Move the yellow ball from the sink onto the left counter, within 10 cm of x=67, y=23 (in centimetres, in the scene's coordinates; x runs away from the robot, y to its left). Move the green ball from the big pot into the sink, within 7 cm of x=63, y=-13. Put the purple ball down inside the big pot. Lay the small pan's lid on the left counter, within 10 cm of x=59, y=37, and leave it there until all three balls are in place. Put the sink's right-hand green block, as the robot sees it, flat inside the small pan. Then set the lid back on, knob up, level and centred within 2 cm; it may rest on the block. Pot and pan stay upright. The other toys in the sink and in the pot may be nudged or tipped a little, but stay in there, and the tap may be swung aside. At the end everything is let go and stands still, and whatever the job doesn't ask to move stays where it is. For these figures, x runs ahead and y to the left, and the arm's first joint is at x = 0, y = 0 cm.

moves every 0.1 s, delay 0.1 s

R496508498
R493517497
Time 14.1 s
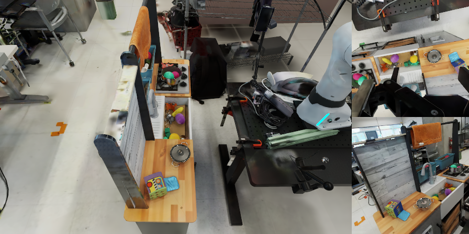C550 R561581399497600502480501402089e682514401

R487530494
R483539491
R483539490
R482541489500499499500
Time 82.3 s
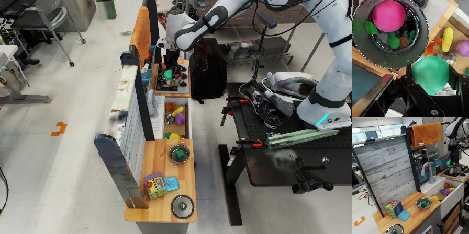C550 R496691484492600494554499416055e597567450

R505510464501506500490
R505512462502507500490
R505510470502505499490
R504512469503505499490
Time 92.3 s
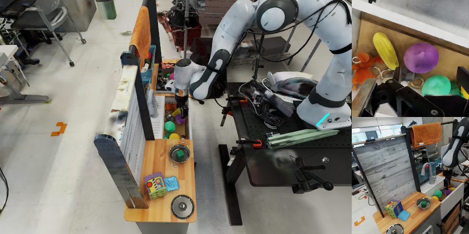C550 R510726447500600499531500405085e586574433

hold
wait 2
R499505500
R499510500
R499516501
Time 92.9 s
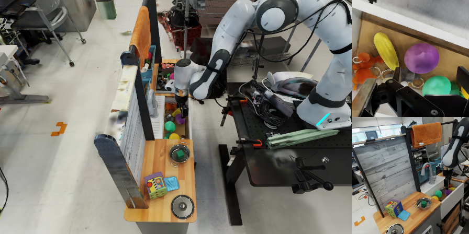C550 R511726447500600500531500405085e585574433

R498523501
R497528501
R495531501
R492531502
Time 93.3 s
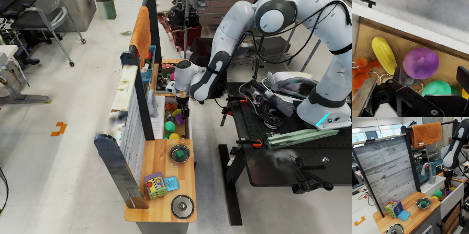C550 R512729447502600500531499405085e585576433

R490530502
R489527502
R489525502
R490522502501501503500
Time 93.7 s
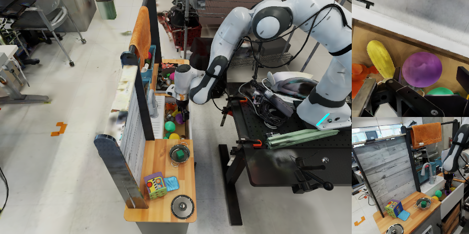C550 R513735447502600500531499405085e584581433

R490521502501501503500
R490519502501501503500
R490518501500501503500
R491517501500501503500
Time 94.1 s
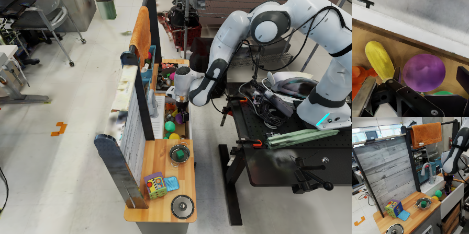C550 R512737447502600500531500405085e584584433

R491517501500501503500
R491516501500501503500
R491516501500501503500
R491515501500501503500
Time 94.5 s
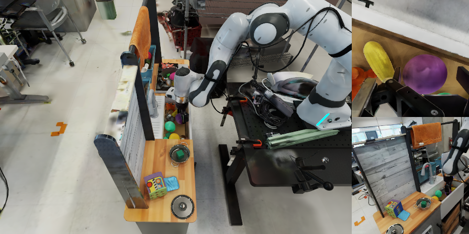C550 R512739447502600500531500405085e583585433

R492513501500501503500
R492512501500501503500
R492511501500501503500
R492511501500501503500
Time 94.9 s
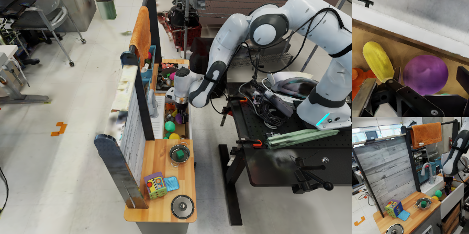C550 R512740447502600500531500405085e583586433

R493511501
R495508500
R497505500
hold
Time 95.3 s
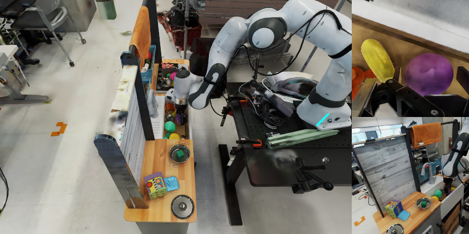C550 R510743448500600501531501405085e583589433

R499498500
R500497499
R501497499
R502497499
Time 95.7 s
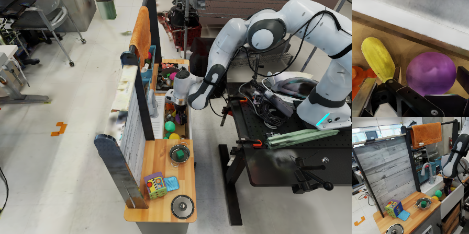C550 R510743448499600501531501405085e583590433

R502497499
R502497499
R502497499
R502497499
R502497499
R502497499
R502497499
R502498499
R503498498
R503499498
R503499498
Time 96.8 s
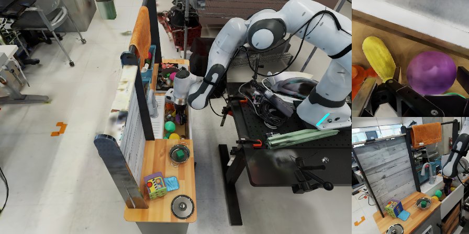C550 R510743448499600501530501405085e583590433

R502499499
hold
hold
hold
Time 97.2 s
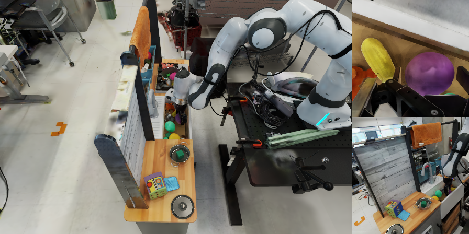C550 R510742448500600501530501405085e583589433

hold
hold
R500500500500500500460
R500499500500500500460
R500499500500500500460
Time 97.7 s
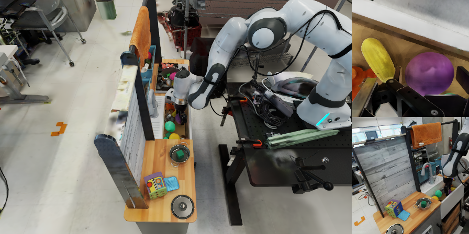C550 R510742448500600501530501405076e583589433

R500498500500500500460
R501498500500500500460
R501498500500500500460
R501489500500500500460
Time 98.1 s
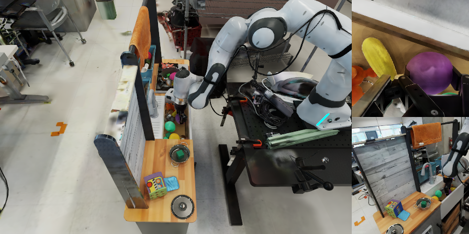C550 R510742447500600501531501405060e583588433

R500479500
R500460500
R501444500
R503430501499498500490
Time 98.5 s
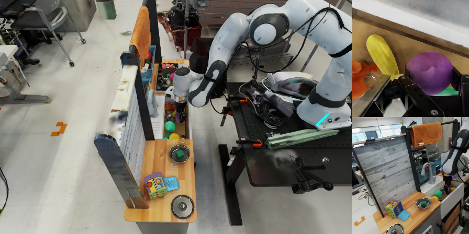C550 R509734448499600501531501405060e584581433

R505421502499497500490
R507418505499493500490
R508418509499489500490
R507422517499485500490
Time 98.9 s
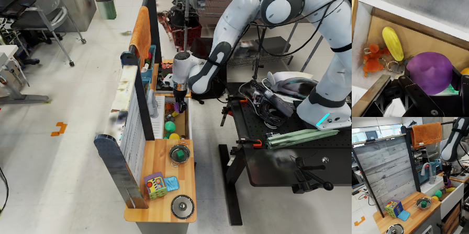C550 R508714448499600500533501405060e588566433

R506425524499484501490
R503445534499484501490
R501463541499485502490
R499479545499486502490
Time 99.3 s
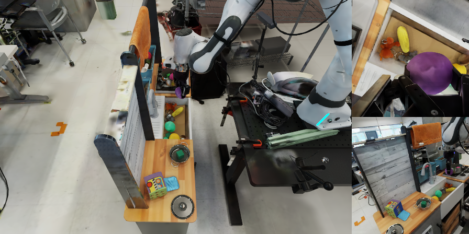C550 R510690457499600499547500411060e598551437

R493492547499486502490
R486499548499487502490
R478501550500487502490
R475505538500490503490
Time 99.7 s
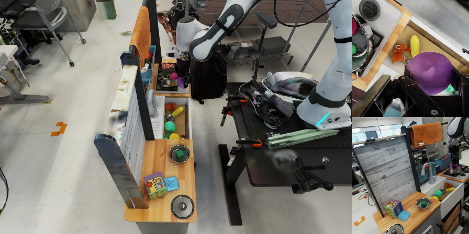C550 R512686470499600498557499418060e602550442

R471509539499490503490
R469511541499489502490
R466511548499488502490
R469510541499491503490
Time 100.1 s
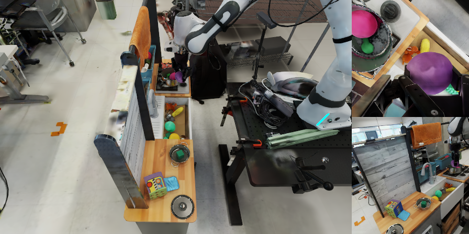C550 R508685480499600497564498423060e601554446

R468511543500492503490
R468511542500492503490
R468510542500491503490
R471510535500493503490
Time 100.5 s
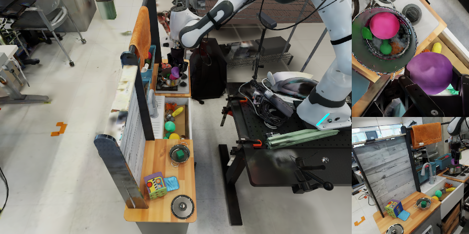C550 R503685490499600497569499428060e600562450

R474511532500494502490
R476511529500495502490
R478511527500495502490
R479510525500495503490
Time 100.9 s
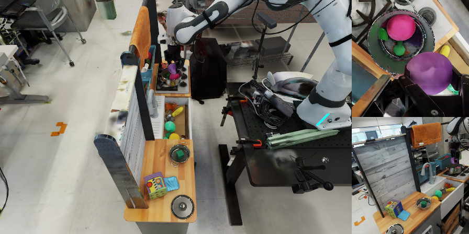C550 R499685496499600496571498430060e598568452

R482510521500496502490
R483510519500496502490
R484510517500497502490
R484510517501497502490
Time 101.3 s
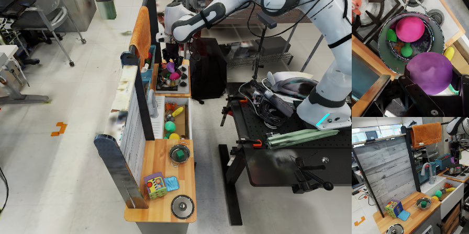C550 R497685500498600496573498431060e597573453

R484510517501497502490
R486510516501497502490
R487510513501497502490
R488510510501497502490
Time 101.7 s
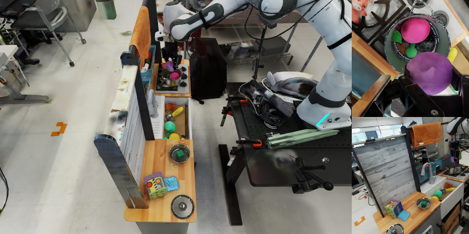C550 R496685502498600495573498432060e596577453

R489510508501497502490
R490509507501497502490
R491509507501497502490
R491507508
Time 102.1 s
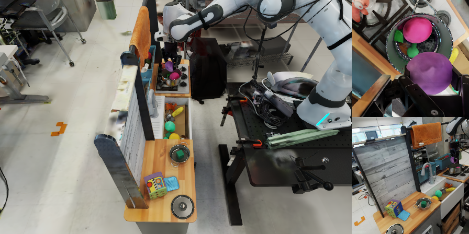C550 R495687502498600495574498433060e596579453

R491503509
R492497510
R493492509
R496491506
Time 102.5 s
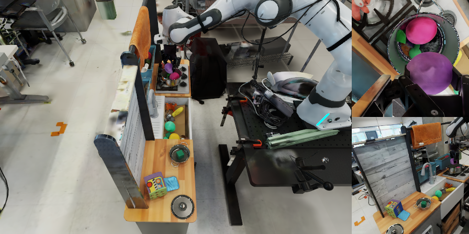C550 R494689504497600496575500434060e595583453

R498494502
R501497499
R502500498
R503500498
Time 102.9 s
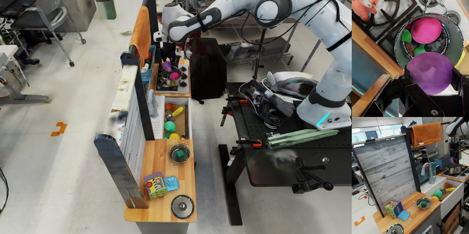C550 R493688505496600496575500434059e595583453

R503500498
R502500498
R502500498
R502500498
R502500499
R502499499
hold
R501498500
R501498501
R501498501
R501498501
hold
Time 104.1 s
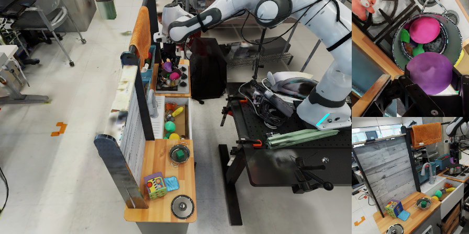C550 R493688504496600496575500434059e595583453

hold
hold
hold
hold
